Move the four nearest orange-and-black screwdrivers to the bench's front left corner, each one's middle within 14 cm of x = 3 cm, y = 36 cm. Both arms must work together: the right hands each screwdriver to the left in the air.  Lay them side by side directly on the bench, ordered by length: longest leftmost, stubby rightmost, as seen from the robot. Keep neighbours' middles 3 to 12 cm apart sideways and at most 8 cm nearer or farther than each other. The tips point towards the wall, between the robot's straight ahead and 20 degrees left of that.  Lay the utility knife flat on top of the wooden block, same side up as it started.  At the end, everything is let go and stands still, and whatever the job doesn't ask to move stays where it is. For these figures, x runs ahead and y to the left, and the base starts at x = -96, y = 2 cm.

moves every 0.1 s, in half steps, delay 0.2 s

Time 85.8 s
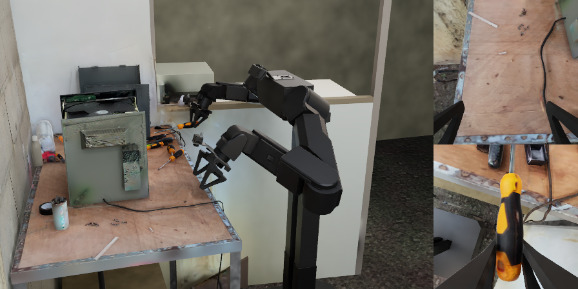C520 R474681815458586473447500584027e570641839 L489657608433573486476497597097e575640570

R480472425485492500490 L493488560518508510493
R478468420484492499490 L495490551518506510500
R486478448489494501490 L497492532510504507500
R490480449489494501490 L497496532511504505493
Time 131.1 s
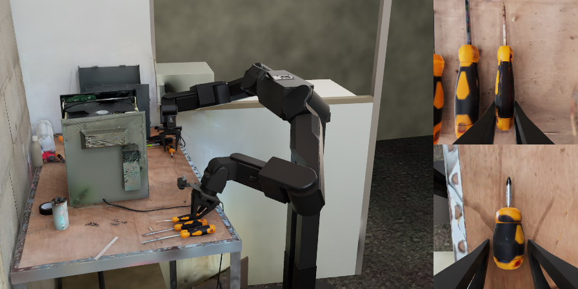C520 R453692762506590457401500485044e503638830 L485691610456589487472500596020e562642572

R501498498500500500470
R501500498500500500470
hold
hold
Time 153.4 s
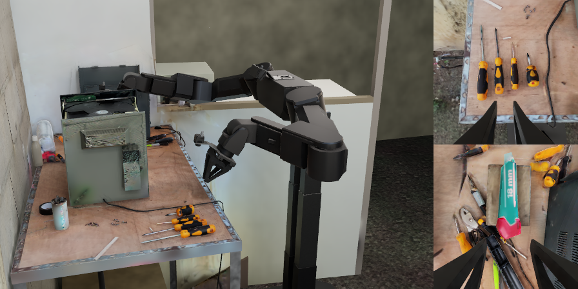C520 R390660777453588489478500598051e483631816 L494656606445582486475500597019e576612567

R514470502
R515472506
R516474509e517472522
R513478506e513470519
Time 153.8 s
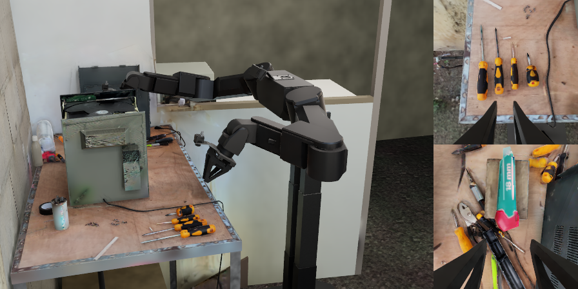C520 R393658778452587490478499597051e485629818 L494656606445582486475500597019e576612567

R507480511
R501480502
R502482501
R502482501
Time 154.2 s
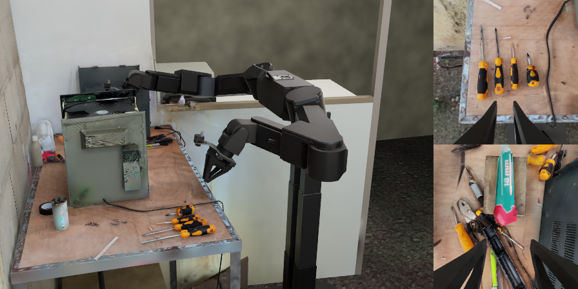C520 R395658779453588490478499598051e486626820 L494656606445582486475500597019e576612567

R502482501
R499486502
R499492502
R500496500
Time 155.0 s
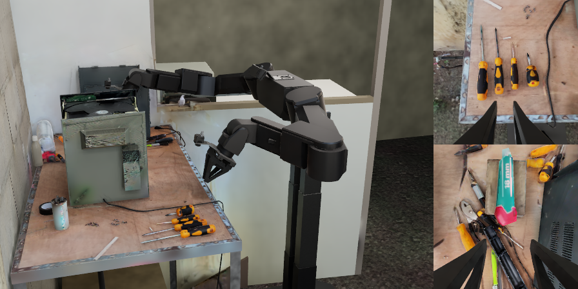C520 R395656779452587489478499597051e487626821 L494656606445582486475500597019e576612567

hold
hold
hold
hold
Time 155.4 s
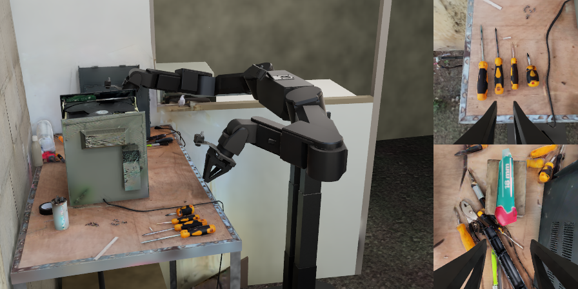C520 R395655779452587489478499597051e487626821 L494656606445582486475500597019e576612567

hold
hold
hold
hold
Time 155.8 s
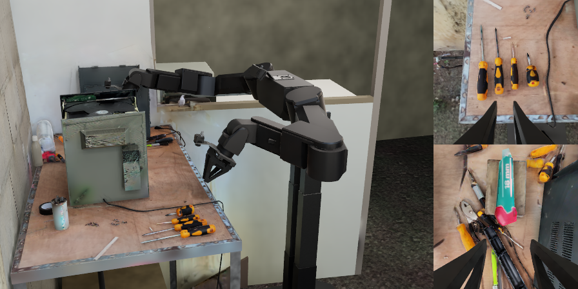C520 R395655779452587489478499597051e487626821 L494656606445582486475500597019e576612567

hold
hold
hold
hold
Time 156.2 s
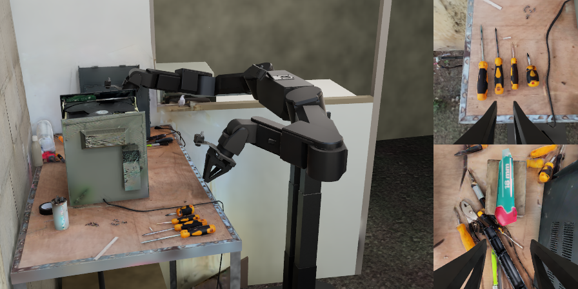C520 R395655779452587489478499597051e487626821 L494656606445582486475500597019e576612567

done
